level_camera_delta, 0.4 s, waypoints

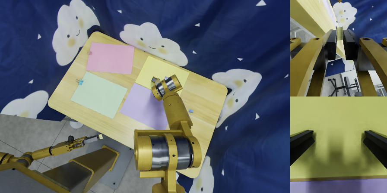R 133 881 306, 22 88 41, 88 0 -47, 83. L -277 863 -28, 96 0 28, 9 -94 -33, 11. Camera 893, 1 97 24, 100 -1 0

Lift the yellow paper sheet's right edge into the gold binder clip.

R500513502500500500501 L500500500500500500494
